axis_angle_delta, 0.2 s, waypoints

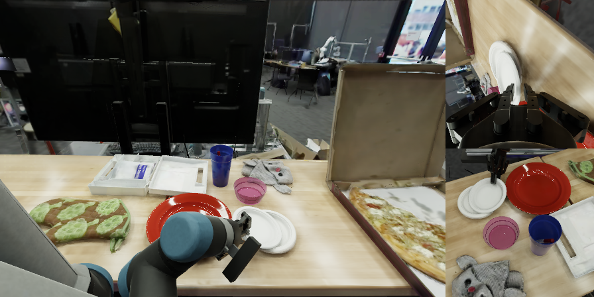R 415 -162 48, 70 -20 -69, -58 41 -71, 21. Camera 2 -239 535, 84 29 -47, 35 -94 4

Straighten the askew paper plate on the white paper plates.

position: 0.2 -0.1 0.1; rotation: -0.42 -0.91 -0.01 0.5; gripper: 0.0
